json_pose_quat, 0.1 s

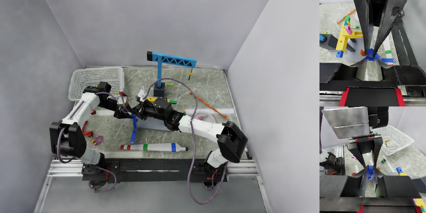R 245 118 235, 35 92 -17, 93 -36 -3, 14. L 246 132 190, -11 -91 -41, -99 11 2, 32. Camera -150 -2 952, 50 -2 -86, 0 -100 2
{"right": {"position": [0.245, 0.118, 0.235], "rotation": [0.374, -0.637, -0.424, -0.524], "gripper": 0.014}, "left": {"position": [0.246, 0.132, 0.190], "rotation": [0.411, 0.563, -0.622, 0.357], "gripper": 0.032}}

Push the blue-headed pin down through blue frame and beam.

{"right": {"position": [0.244, 0.115, 0.266], "rotation": [0.386, -0.613, -0.415, -0.551], "gripper": 0.000}, "left": {"position": [0.246, 0.134, 0.188], "rotation": [0.404, 0.563, -0.628, 0.354], "gripper": 0.000}}
